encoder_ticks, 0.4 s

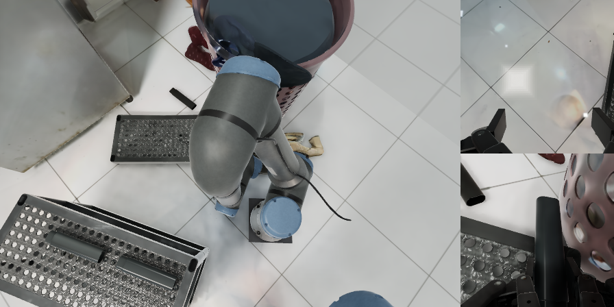R joints -110 -117 -157 26 47 39, 200 -643 71, 2 -73 -69, -93 -26 25, 35. L joints -46 -53 -110 -84 71 39, 373 297 488, 48 1 -88, 0 -100 -1, 88. Camera 149 -203 999, 1 -30 -95, -100 -3 0
794,716,258,2342,2588,2496,35,1524,1441,795,1087,2857,2497,88

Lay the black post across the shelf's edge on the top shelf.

831,955,261,2066,2582,2527,20,1524,1441,795,1087,2857,2497,88
